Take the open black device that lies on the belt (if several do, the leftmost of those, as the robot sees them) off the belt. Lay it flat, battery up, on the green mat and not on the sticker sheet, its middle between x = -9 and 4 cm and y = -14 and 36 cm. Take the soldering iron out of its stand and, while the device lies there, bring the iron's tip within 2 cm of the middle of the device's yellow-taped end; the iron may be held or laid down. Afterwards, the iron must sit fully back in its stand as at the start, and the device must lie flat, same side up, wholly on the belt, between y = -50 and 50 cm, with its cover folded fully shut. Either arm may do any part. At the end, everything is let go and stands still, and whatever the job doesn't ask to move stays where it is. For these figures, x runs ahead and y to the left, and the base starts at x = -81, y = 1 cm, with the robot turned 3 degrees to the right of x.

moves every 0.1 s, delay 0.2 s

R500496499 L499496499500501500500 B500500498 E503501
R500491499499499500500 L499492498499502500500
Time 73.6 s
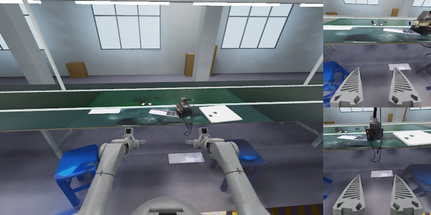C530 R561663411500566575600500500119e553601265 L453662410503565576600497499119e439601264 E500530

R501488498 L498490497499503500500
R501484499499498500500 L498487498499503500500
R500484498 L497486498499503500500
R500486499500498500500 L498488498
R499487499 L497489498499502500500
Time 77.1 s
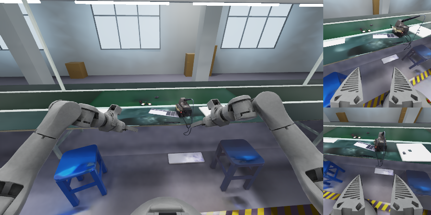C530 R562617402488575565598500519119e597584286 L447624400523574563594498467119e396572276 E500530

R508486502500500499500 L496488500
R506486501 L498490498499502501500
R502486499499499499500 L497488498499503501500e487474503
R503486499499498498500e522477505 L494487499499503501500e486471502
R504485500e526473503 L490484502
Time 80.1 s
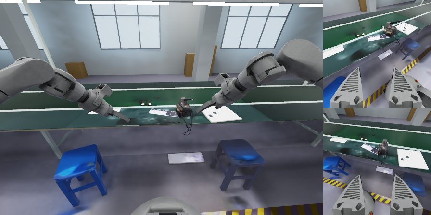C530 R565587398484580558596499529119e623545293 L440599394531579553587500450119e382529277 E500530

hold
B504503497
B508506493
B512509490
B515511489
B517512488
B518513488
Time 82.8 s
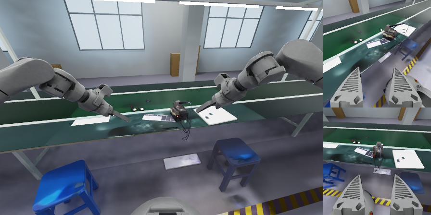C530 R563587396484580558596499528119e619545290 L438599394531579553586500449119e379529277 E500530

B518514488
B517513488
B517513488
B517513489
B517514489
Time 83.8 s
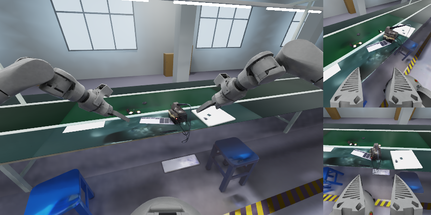C530 R559591397483580558595499530119e619549293 L434602392530579553587500451119e378533274 E500530

B517514488
B517513488
B517513488
B517513488
B517514488
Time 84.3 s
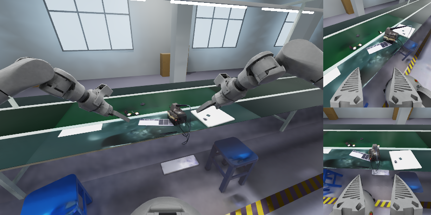C530 R566591396484580558596499529119e624549291 L442602393531579553587500450119e384533275 E500530

B517514488
B517514488
B517514488
B518514488
B518514488
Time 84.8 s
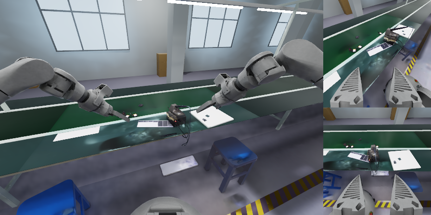C530 R563587396484580558596499528119e620545291 L438599393531579553586500449119e379529276 E500530

B518514488
B517513488
B517513489
B517513489
B517514489
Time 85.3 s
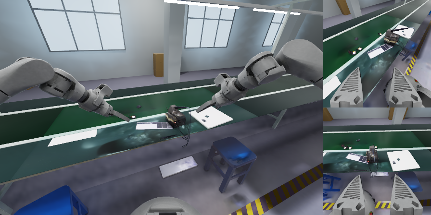C529 R565587399484580558596499529119e623544295 L440598396531579553587500450119e382528279 E500530

B517514488
B517514488
B517514488
B517514488
B517514488
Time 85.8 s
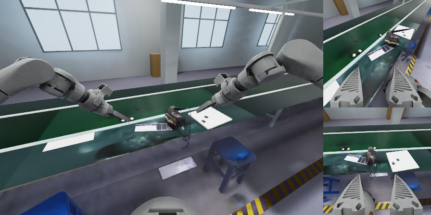C530 R569591396485580558596499527119e625548290 L444602396532579552585500448119e384532280 E500530

B517514488
B517514488
B517513488
B517513488
B517513488
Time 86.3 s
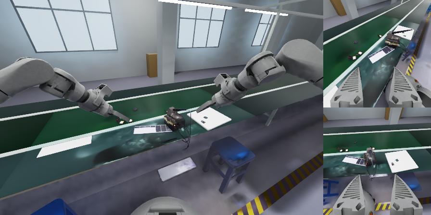C530 R564588396484580558596499528119e621546291 L439599394531579553586500449119e381530277 E500530

B517514488
B517514488
B517514488
B517514488
B517514488
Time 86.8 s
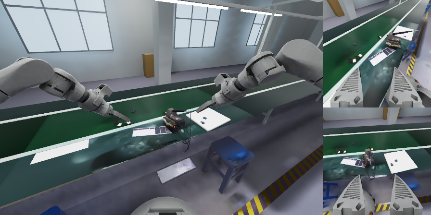C530 R565588398484580558596499529119e622546293 L440599396531579553586500449119e381530278 E500530

B517514489
B517514489
B517514488
B517514488
B517514488
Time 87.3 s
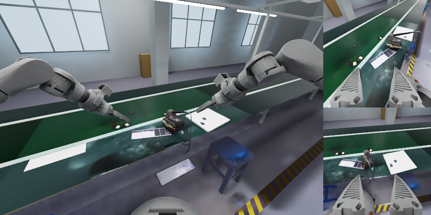C530 R564588396484580558596499529119e622546292 L439600394531579553586500450119e381530276 E500530

B517514488
B517514488
B517514488
B517513488
B517513488
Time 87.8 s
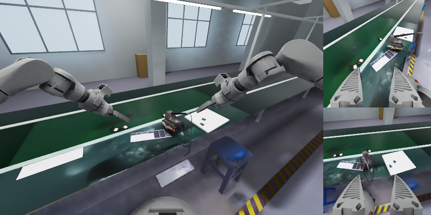C530 R563588397484580558596499529119e620546292 L438600394531579553586500450119e380530277 E500530

B517513488
B517514489
B517514489
B517514488
B517514488
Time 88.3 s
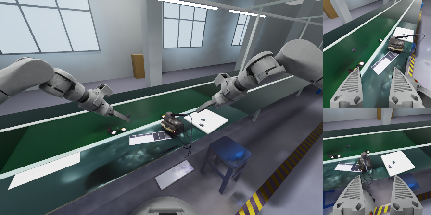C529 R566587402483580558595499531119e626544298 L441598397530579554587500451119e385528278 E500530

B517514488
B517514488
B516514488
B516514488
B516514488
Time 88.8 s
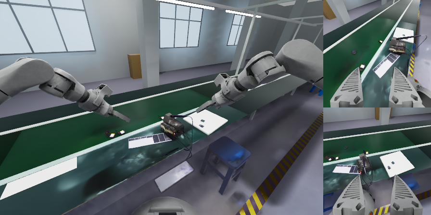C530 R567587398484580558596499528119e624545293 L442598396531579553586500449119e383529279 E500530

B517514488
B517514489
B517514489
B517514489
B517514488
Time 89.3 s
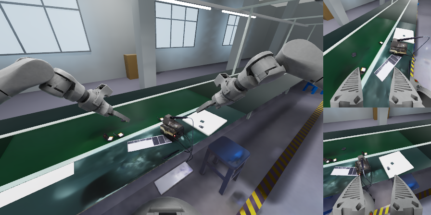C530 R566589397484580558596499529119e623547292 L441601394531579553587500450119e383531276 E500530

B517514488
B516514488
B516514488
B516513488
B516513488
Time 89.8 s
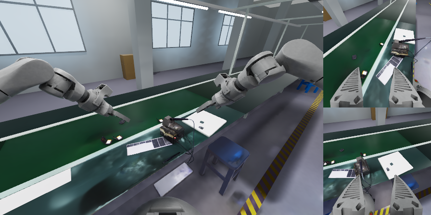C530 R563590395483580558595499530119e622548291 L438601391530579553587500451119e382532273 E500530

B517513488
B517514488
B517514488
B517514488
B517514488
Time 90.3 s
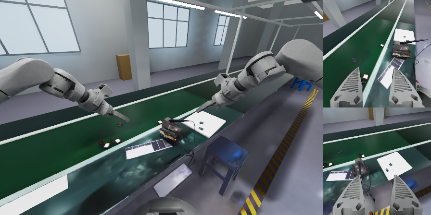C530 R562585395483580558596499529119e620543291 L437597392531579553587500450119e380527274 E500530

B516514488
B516514488
B516514489
B516514489
B517514489
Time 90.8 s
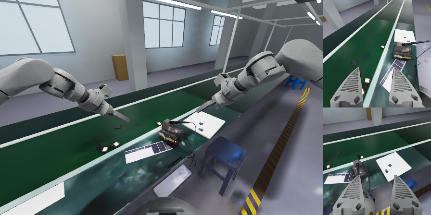C530 R563589398483580558596499529119e621547294 L438600395531579553587500450119e380531277 E500530

B517514488
B517514488
B513511491
B508508495
B505505498
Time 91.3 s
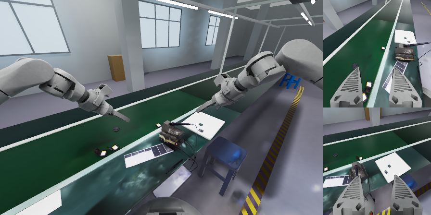C530 R562587396484580558596499529119e620545291 L437598393531579553586500450119e379529275 E500530

hold
hold
hold
hold
hold
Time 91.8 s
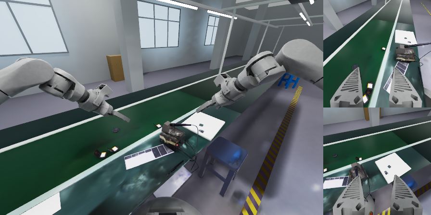C530 R570588395483580558596499529119e628546290 L445599391531579553587500450119e387530274 E500530

L498502499499502501460
L496505498498503501460
L493506498497505502460
L490509497497507502483
L493503498499504501493
L493502499499504501500
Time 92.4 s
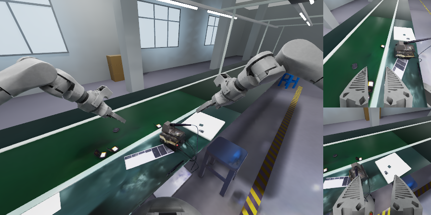C530 R570588395483580558596499529119e628546290 L443604390533582547582499443057e388528275 E500530

L492507497497506502500
L490506499497507503500
L491504500498507503500
L495501501499505501500
L494503500499505501500
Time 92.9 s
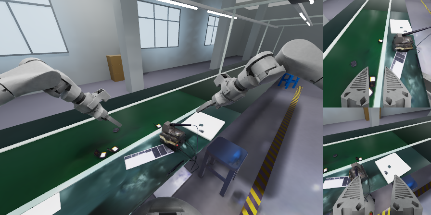C530 R570588395483580558596499529119e628546290 L438608387534586539576500435057e388526277 E500530

L491507498498507502500
L490507498498507503500
L491505499498507503500
L494504499499506502500
L494504500499506502500
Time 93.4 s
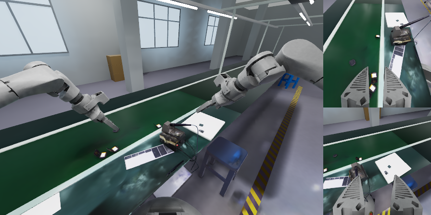C530 R570588395483580558596499529119e628546290 L434613385534589531568499427057e389525280 E500530

L491508498498507503500
L492507498498507503500
L492507498498507503500
L494506499499506502500
L494506499499506502500
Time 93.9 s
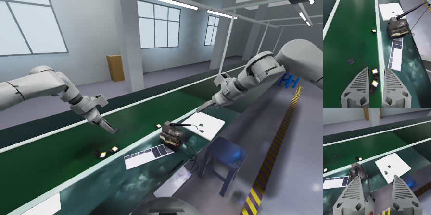C530 R570588395483580558596499529119e628546290 L430617383533592523559499419057e390525283 E500530

L491509497498507503500
L491509497498508504500
L492508497498508504500
L494506498499506502500
L493507499499506502500
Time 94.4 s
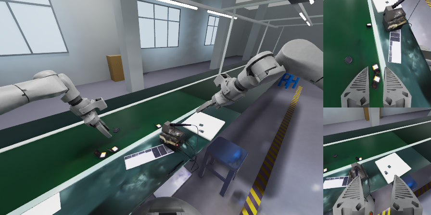C530 R570588395483580558596499529119e628546290 L425622381530594516548499412057e391525286 E500530

L491510497498507504500e504493507
L492509497498507504500e504492508
L492500504501507503500
L493504500500506503500
L493508497499506503500
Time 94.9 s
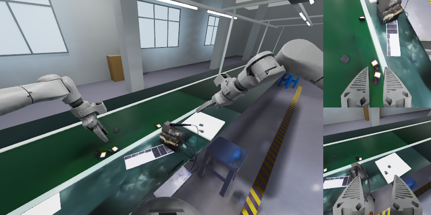C530 R570588395483580558596499529119e628546290 L421626380526596510538500407057e393524289 E500530

L491509496499507504500
L491510496499508504500e504493507
L491510496499508504500e505492508
L494498505501506503500
L494504503501505503500
